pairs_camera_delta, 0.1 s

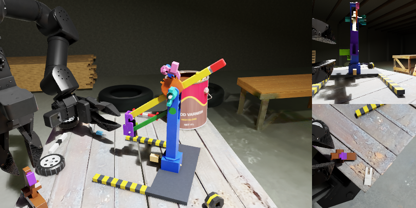R -298 144 525, 2 90 44, -67 34 -66, 29. L -124 53 748, 85 23 -48, 0 90 43, 35. Camera 467, 0 -91 -41

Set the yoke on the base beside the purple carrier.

R: position x=-1 y=+8 z=+4 rotation rx=-0.1 ry=+0.0 rz=+0.1 grip=+1 | L: position x=+0 y=+0 z=+0 grip=+1
